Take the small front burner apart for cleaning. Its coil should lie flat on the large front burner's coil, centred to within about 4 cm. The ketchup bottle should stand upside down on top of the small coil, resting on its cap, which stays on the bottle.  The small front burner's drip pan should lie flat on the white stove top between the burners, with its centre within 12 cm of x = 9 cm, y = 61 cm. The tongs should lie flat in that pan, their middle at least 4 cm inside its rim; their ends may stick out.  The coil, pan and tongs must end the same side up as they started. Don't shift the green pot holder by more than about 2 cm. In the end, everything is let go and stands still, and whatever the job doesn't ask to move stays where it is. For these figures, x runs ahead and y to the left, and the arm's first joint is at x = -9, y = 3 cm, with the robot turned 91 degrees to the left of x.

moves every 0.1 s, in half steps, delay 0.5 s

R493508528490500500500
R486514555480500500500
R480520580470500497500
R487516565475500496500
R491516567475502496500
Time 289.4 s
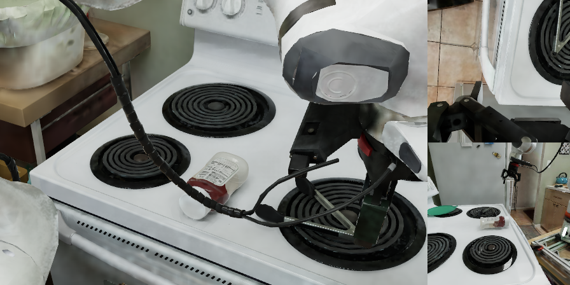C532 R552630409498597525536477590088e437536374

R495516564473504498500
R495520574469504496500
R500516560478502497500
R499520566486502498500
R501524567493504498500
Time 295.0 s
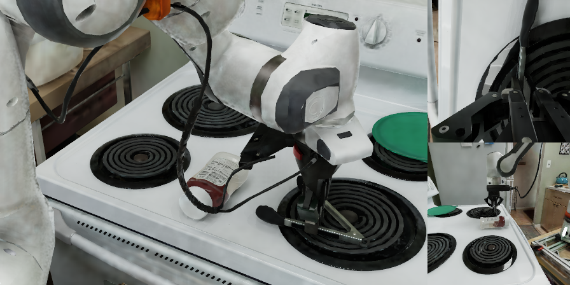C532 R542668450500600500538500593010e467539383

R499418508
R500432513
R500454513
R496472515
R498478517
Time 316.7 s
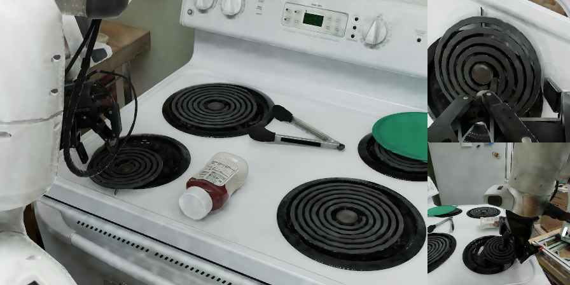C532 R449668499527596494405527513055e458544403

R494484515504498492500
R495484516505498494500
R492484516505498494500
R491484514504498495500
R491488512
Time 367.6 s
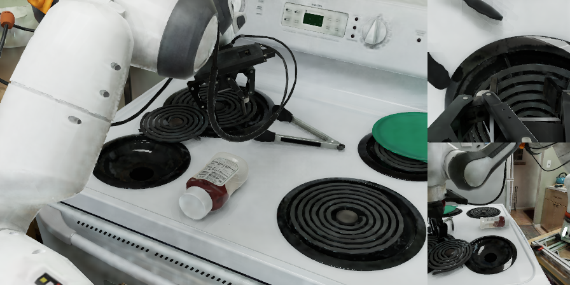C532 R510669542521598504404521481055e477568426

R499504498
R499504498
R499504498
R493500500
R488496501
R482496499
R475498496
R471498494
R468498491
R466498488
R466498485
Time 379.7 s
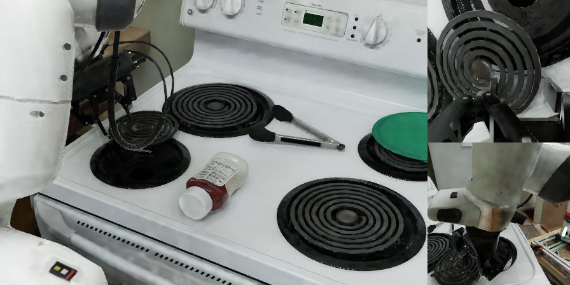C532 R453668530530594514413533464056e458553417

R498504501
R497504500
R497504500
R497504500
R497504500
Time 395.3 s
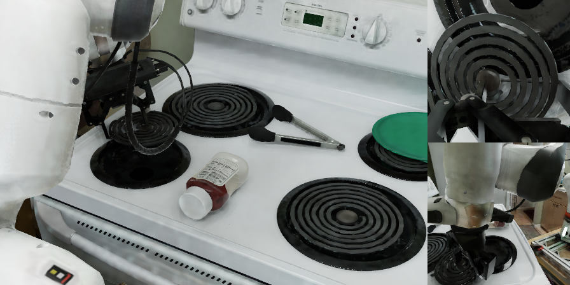C532 R457672531518598507408519467080e462556420

R529444506522506449490
R523440500523506448490
R519438498525506446481
R523438498526506448490
R519440496526504448482
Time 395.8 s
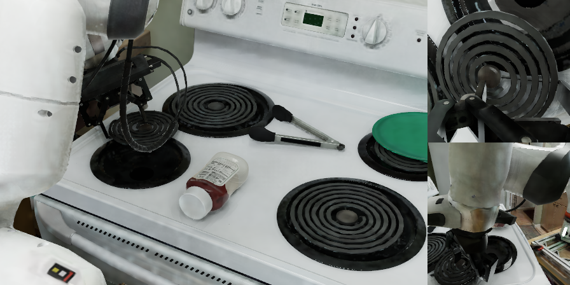C532 R457671532527596510411529465080e460555420

R525442496526504448490
R528448497520504460491
R535452496520506457492
R534464492519506456492
R533472490518506454487
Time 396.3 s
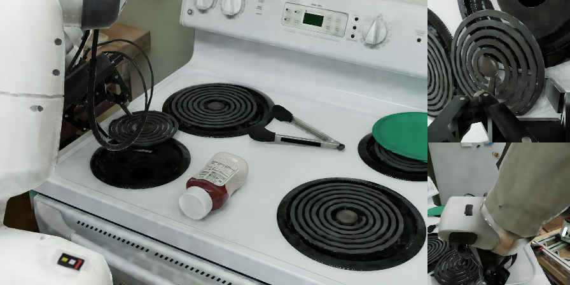C532 R454668531552583519422555469059e452554420

R520486487517506460494
R513494488512504473495
R510494490510504483500
R511488492506504491500
R512484493505504494500
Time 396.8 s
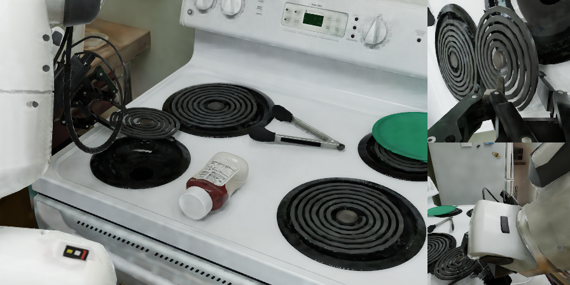C532 R454663532570566527439575476042e446554421

R510482493504504495500
R504484492504502495500
R501484492505502496500
R500484490505502496500
R500484490505502496500
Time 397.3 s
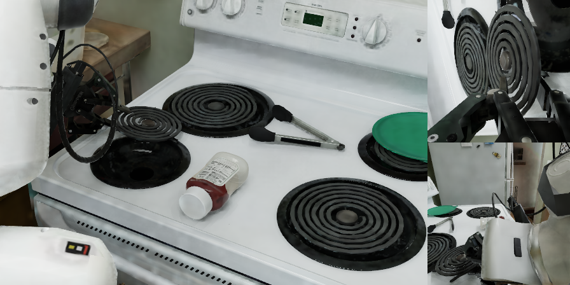C532 R456664532578556529448583479036e444556423

R500486490
R500486490
R498490491
R498494491
R496498491
R497500492
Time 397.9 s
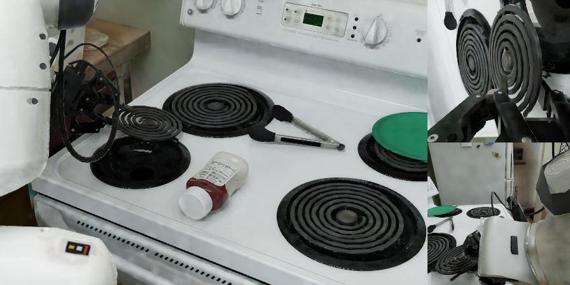C532 R458663532578555529449584481036e444556423

R496502495
hold
hold
hold
hold
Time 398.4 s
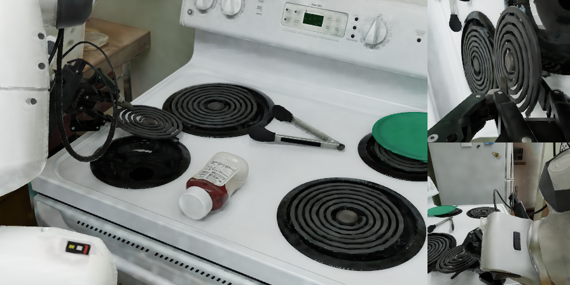C532 R458661531579553529450585483036e443556422

R498502501498500501464
R498502501497500502464
R502492503497500502467
R506482505497500502477
R512474506497500502486
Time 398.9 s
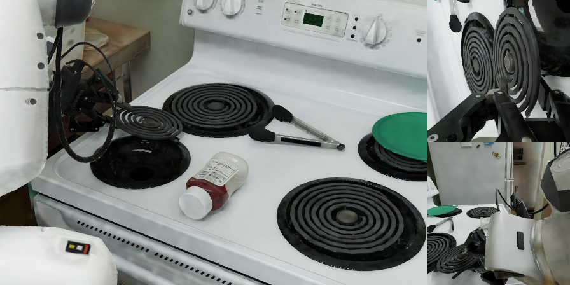C532 R458661531579553529450585482036e443555422

R512474503495500504488
R510484503494500505490
R507490500494500505492
R502498499494500505492
R500498500495500506492
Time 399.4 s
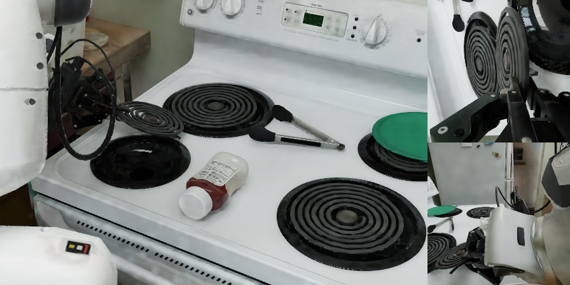C532 R458659531580552530450585483012e443555421

R500498500495500506492
R500498500495500506492
R503486500495500506492
R504476502495500506492
R510454497494498505492
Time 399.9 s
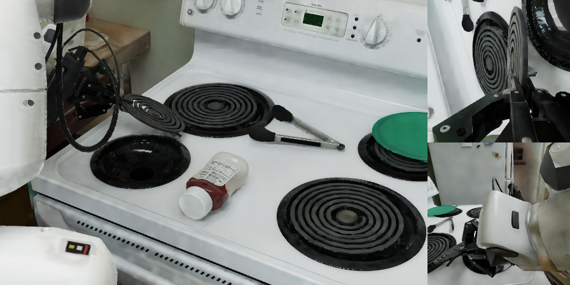C532 R460655532580552530451586484008e444553419

R517438492495498504492
R532436476496502505492
R549440458498504504492
R556450445496506505492
R565460436495506504492
R568466434495508504492
R569470433497508502492
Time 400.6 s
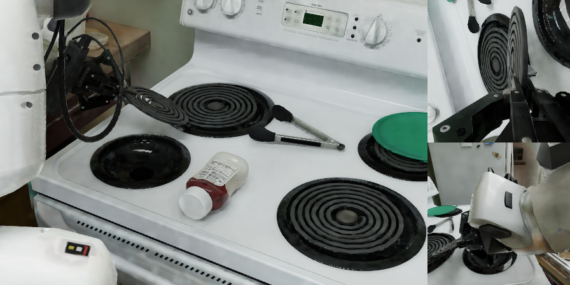C532 R463649532580553529450585483008e445551416

R572480433498508504492
R572488433498508504492
R575492433498510504492
R556494448498508504492
R554496449498508504492
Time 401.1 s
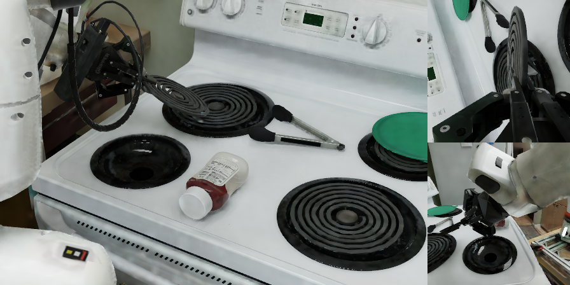C532 R474640523581553524449585486008e447545407

R557496449498508504492
R566496445500508503492
R555496454500506503492
R558494454500508503492
R560492453500508503492
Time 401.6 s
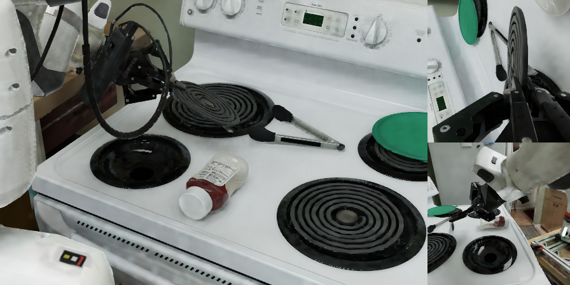C532 R489638512583553518448585489008e449541398

R567492449501508502492
R556492458501506502492
R559494455501506502492
R562494456500506500492
R570494450500506500492
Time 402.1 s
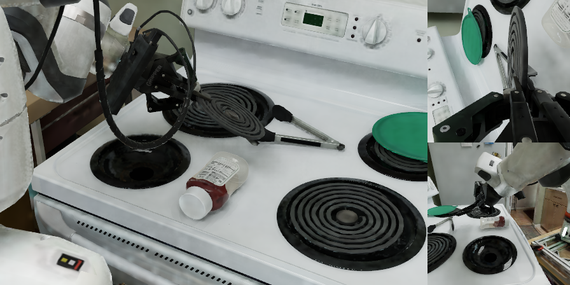C532 R500638503584554512447584492008e450539393

R558492461
R561494461500502500492
R564496459
R572500453500500497492
R560498463
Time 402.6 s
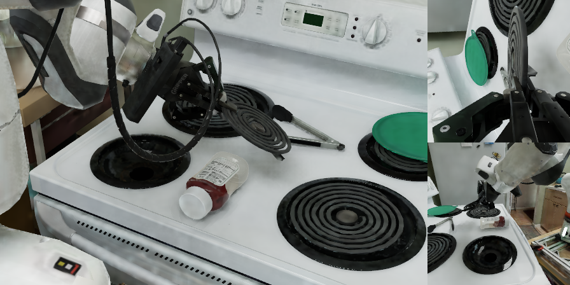C532 R511638494584554506446584496008e451538389

R560500460500500497492
R560502457
R570504453500500497492
R558500461
R560502460503502498492
